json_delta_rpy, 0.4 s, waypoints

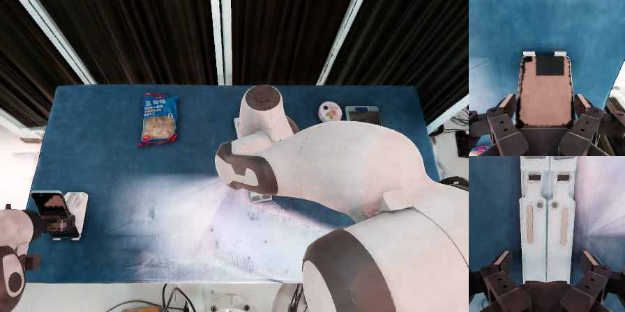R 551 -48 18, 0 -1 -100, -26 97 -1, 85. L 325 440 86, 32 3 -95, -7 100 1, 73. Camera 207 -9 870, 38 2 -93, 7 -100 1

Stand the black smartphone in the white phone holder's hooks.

{"right": {"position": {"x": 3.5, "y": 2.3, "z": -0.6}, "rotation": {"roll": 0.3, "pitch": 0.0, "yaw": 0.0}}, "left": {"position": {"x": 3.7, "y": -0.6, "z": -2.9}, "rotation": {"roll": -0.4, "pitch": -0.2, "yaw": 0.0}, "grip": 0.38}}
